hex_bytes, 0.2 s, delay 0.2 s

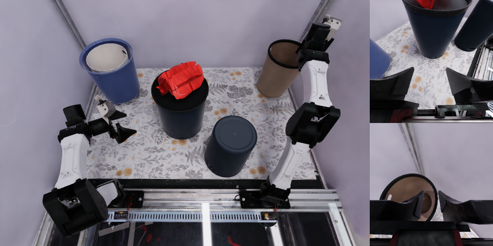R 548 563 693, 63 32 71, 74 0 -67, 43. L -245 662 395, 80 27 53, 56 -2 -83, 91. Camera 858, -2 86 51, 100 2 0

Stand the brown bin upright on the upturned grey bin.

8008118028058038088A980080080080080080000F
